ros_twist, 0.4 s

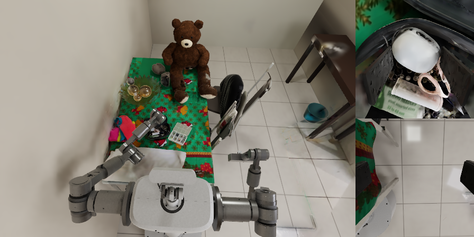R 399 -439 94, 27 -3 -96, 0 -100 3, 94. L 662 218 34, 15 14 -98, 68 -73 0, 49. Camera -150 -16 1395, 57 2 -82, 5 -100 2

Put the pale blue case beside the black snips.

right_twist: {linear: {x: 0.000, y: 0.000, z: 0.000}, angular: {x: 0.00, y: 0.00, z: 0.00}}
right_gripper: {position: 0.094}
left_twist: {linear: {x: -0.001, y: 0.000, z: 0.026}, angular: {x: 0.00, y: 0.00, z: 0.00}}
left_gripper: {position: 0.046}
